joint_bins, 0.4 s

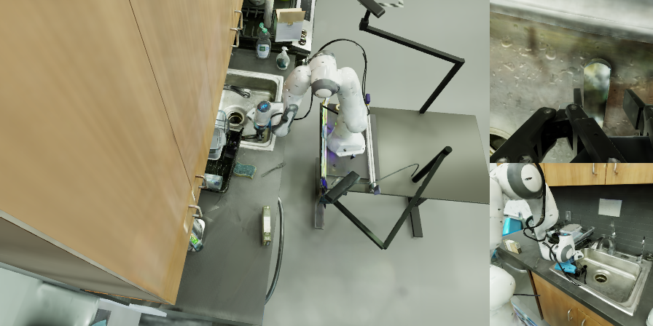R joints 5 23 -9 -144 -10 170 2, 464 -45 36, 4 -10 -99, -6 99 -10, 47. Camera 508 1063 1856, 1 -45 -89, -100 -4 1

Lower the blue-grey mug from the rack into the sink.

124 94 138 119 139 106 124 133
